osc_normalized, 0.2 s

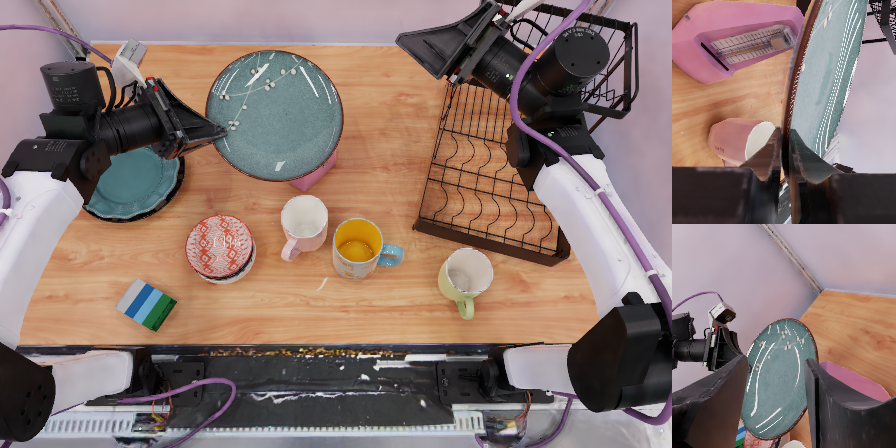R 412 -124 380, 64 76 13, 63 -43 -65, 40. L 356 159 253, 59 -70 -41, -8 -55 83, 4. Camera -28 -12 819, 37 -2 -93, -1 -100 2

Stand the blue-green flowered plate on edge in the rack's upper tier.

[0.000, 0.000, 0.000, 0.000, 0.000, 0.000, 0.07, -0.016, -0.127, -0.104, 0.022, -0.056, -0.156, 1.00]
